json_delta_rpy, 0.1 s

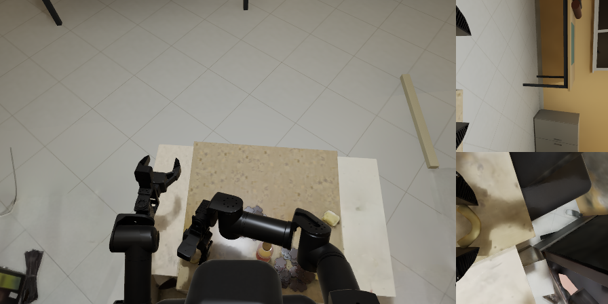R 264 139 58, -40 22 -89, 44 90 2, 50. L 585 231 241, 96 -15 -25, -15 -99 1, 94. Camera 35 -4 1244, 49 1 -87, -3 -100 -2

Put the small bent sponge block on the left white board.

{"right": {"position": {"x": 3.0, "y": 13.4, "z": 0.9}, "rotation": {"roll": 0.6, "pitch": 0.7, "yaw": -4.3}, "grip": 0.42}}
